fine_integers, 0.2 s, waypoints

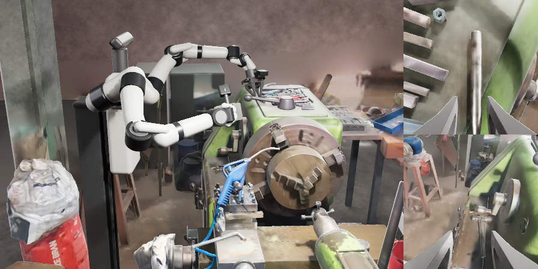R 396 9 58, -23 93 -29, 95 28 14, 36. L 530 409 19, 26 -43 -86, -84 -54 1, 26. Camera 494 -1751 610, -10 93 -34, 99 11 0
39596,885,5828,-11082,-16529,-9949,3562,52967,40855,1948,24594,-13463,6592,2598

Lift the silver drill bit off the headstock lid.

39571,1082,5997,-11025,-16498,-9950,3526,53029,40538,1854,24543,-13471,6539,2603
